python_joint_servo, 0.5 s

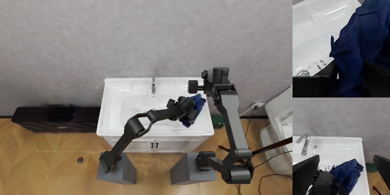R joints 1 70 75 -45 0 0, 353 -243 374, 77 1 -64, 2 -100 0, 86. L joints -56 131 88 -7 -17 -19, 357 -191 103, 59 -35 -73, -51 -86 0, 32. Camera -117 28 1015, 52 3 -86, 1 -100 -3
right.servo_j([0.017, 1.222, 1.301, -0.777, -0.001, -0.001])
right.gripper.move(0.086)
left.servo_j([-0.979, 2.279, 1.540, -0.125, -0.303, -0.329])
left.gripper.move(0.032)

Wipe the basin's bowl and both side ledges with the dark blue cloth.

left.servo_j([-0.979, 2.277, 1.539, -0.123, -0.305, -0.331])
left.gripper.move(0.000)
